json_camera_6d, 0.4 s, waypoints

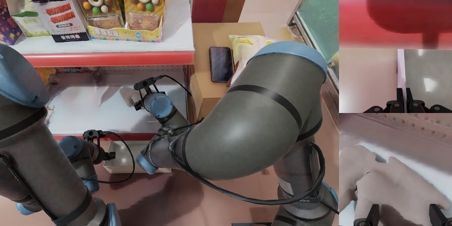R -101 -64 905, -24 -16 96, 90 -41 15, 67. L -283 207 903, 11 31 94, 99 -9 -9, 5. Camera 945, -1 -51 -86
{"right": {"position": [-0.101, -0.064, 0.905], "rotation": [-0.371, -0.898, -0.237, 0.898, -0.412, 0.154], "gripper": 0.067}, "left": {"position": [-0.283, 0.207, 0.903], "rotation": [-0.058, -0.947, 0.317, 0.992, -0.091, -0.090], "gripper": 0.005}}

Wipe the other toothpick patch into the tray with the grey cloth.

{"right": {"position": [-0.082, -0.063, 0.906], "rotation": [-0.367, -0.900, -0.233, 0.903, -0.405, 0.141], "gripper": 0.066}, "left": {"position": [-0.264, 0.208, 0.903], "rotation": [-0.060, -0.946, 0.319, 0.992, -0.093, -0.091], "gripper": 0.004}}
